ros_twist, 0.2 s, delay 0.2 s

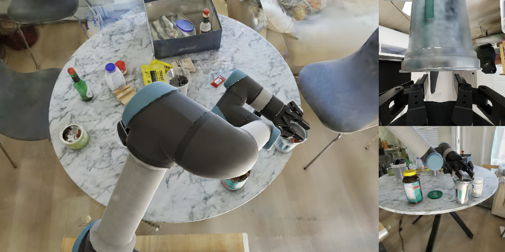R 450 -490 143, -53 -79 -31, 83 -56 0, 41. Camera 60 -114 943, 46 0 -89, -1 -100 0

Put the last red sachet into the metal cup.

twist: {linear: {x: 0.026, y: 0.020, z: 0.065}, angular: {x: 0.09, y: -0.05, z: -0.16}}
gripper: {position: 0.041}
